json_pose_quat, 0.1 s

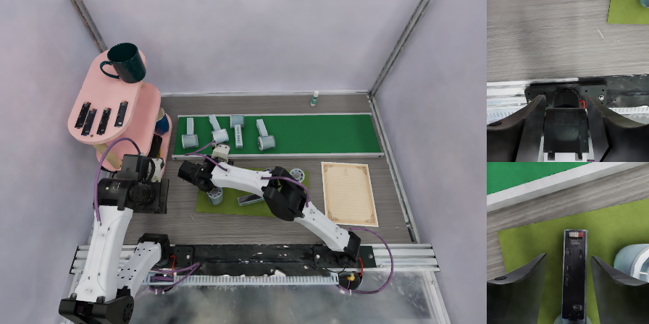R 306 118 43, 72 -21 -66, -28 -96 -1, 49. L 116 298 185, 34 -2 -94, -5 -100 0, 46. Camera -166 16 966, 49 2 -87, 0 -100 -2
{"right": {"position": [0.306, 0.118, 0.043], "rotation": [0.056, 0.902, -0.132, 0.407], "gripper": 0.049}, "left": {"position": [0.116, 0.298, 0.185], "rotation": [0.006, 0.985, -0.023, 0.171], "gripper": 0.046}}

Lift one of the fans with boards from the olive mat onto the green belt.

{"right": {"position": [0.314, 0.110, 0.032], "rotation": [0.073, 0.893, -0.133, 0.424], "gripper": 0.050}, "left": {"position": [0.116, 0.297, 0.185]}}
